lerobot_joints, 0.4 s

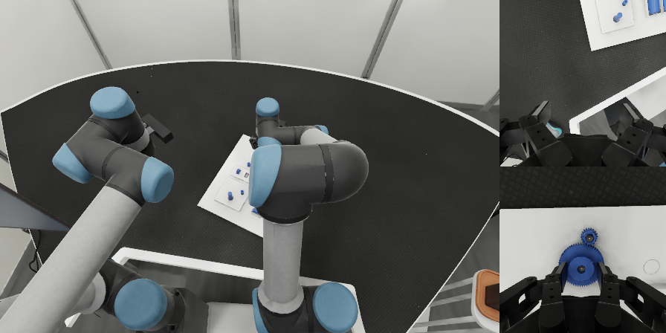R joints -176 -61 105 -133 -90 30, 580 -82 38, 0 0 -100, -46 -89 0, 37. L joints -204 -117 115 -88 -90 18, 328 246 327, 0 0 -100, -67 -75 0, 85. Camera -84 -46 1051, 52 2 -86, 2 -100 -2
{"right_j1.pos": -176.5, "right_j2.pos": -61.3, "right_j3.pos": 104.6, "right_j4.pos": -133.3, "right_j5.pos": -90.0, "right_j6.pos": 30.4, "right_grip.pos": 44, "left_j1.pos": -204.1, "left_j2.pos": -116.6, "left_j3.pos": 115.0, "left_j4.pos": -88.4, "left_j5.pos": -90.4, "left_j6.pos": 17.6, "left_grip.pos": 100}

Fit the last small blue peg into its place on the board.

{"right_j1.pos": -176.5, "right_j2.pos": -62.9, "right_j3.pos": 103.8, "right_j4.pos": -131.0, "right_j5.pos": -90.0, "right_j6.pos": 30.4, "right_grip.pos": 44, "left_j1.pos": -204.1, "left_j2.pos": -116.6, "left_j3.pos": 115.0, "left_j4.pos": -88.4, "left_j5.pos": -90.4, "left_j6.pos": 17.6, "left_grip.pos": 100}
